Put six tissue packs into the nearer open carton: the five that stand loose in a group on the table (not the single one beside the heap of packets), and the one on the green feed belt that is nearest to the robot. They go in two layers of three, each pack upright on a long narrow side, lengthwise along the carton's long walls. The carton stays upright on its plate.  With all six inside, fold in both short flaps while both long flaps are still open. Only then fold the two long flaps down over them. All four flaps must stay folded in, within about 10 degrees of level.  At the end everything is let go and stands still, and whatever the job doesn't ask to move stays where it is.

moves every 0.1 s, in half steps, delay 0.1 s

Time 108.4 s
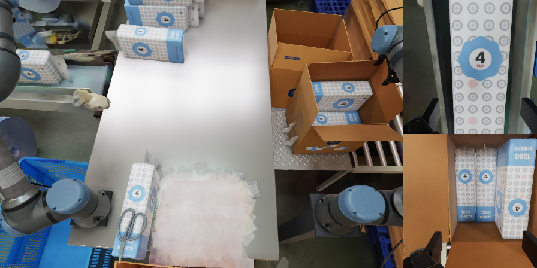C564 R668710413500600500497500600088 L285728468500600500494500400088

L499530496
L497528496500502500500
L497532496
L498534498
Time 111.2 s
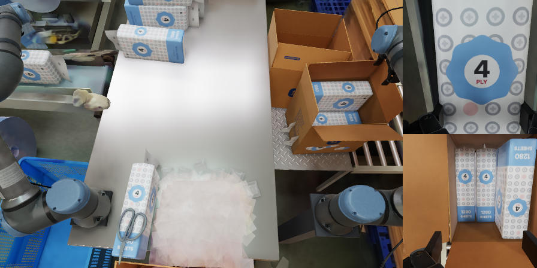C564 R668710413500600500497500600088 L285744467501600499493499400074

L499464504
L500464502
L499464504
L500478502
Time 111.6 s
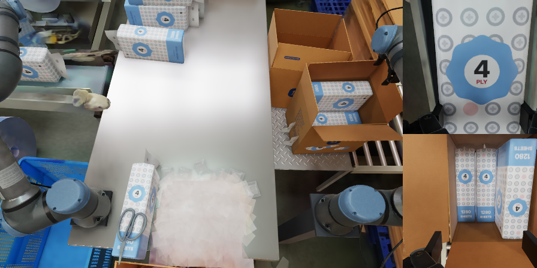C564 R668710413500600500497500600088 L285739467501600499493499400074

L499488504
L500494502
L498494502
L500494502
L500494502
L500494502
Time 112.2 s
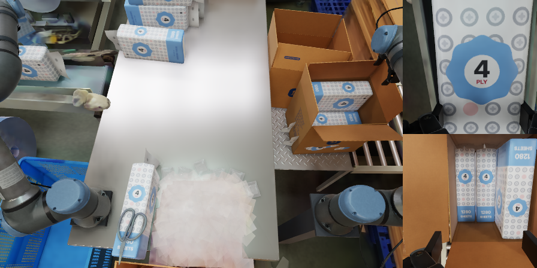C564 R668710413500600500497500600088 L285737467501600499493500400074

hold
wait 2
L520494510
L576480532
L659462558
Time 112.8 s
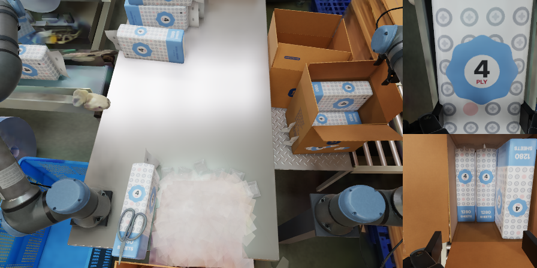C564 R668710413500600500497500600088 L287736468500600500493500400074

L739444572
L801430568
L708452540
L731448521
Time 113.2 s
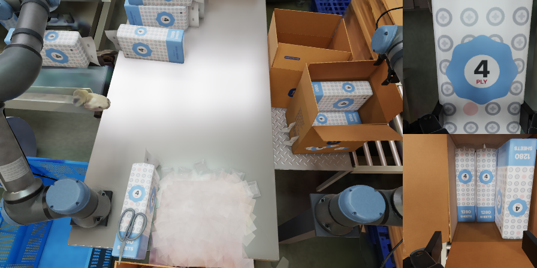C564 R668710413500600500497500600088 L329726480500600500493500400074

L771442501
L742448498
L729452474
L743450451
